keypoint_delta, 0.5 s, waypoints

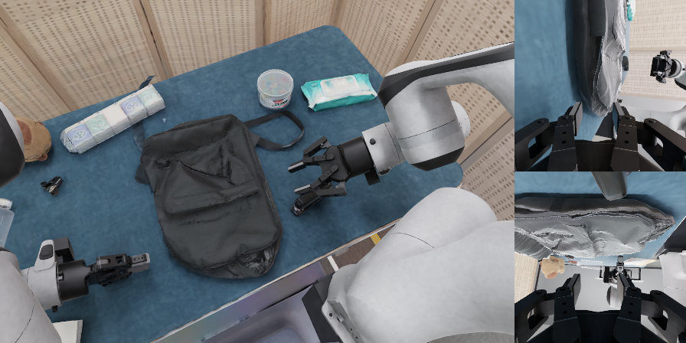R 85 647 328, -89 43 -17, 22 7 -97, 44. L -269 741 167, 89 32 33, 31 -95 11, 36. Camera 805, -1 88 47, 100 1 0

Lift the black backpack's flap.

R500500500499500504501500496 L545510534502497501498505499
